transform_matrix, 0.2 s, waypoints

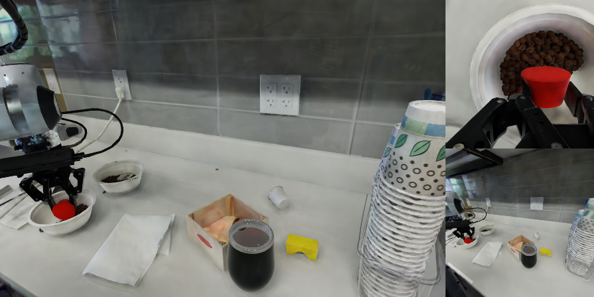R 307 335 49, 0 -2 -100, -78 63 -1, 38. Camera 68 -319 441, 76 51 -41, 54 -84 -4
matrix: -0.629 -0.778 0.001 0.307 -0.778 0.628 -0.017 0.335 0.012 -0.011 -1.000 0.049; gripper: 0.038

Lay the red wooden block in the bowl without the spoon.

matrix: -0.636 -0.772 -0.003 0.302 -0.772 0.636 -0.004 0.335 0.005 -0.001 -1.000 0.054; gripper: 0.052
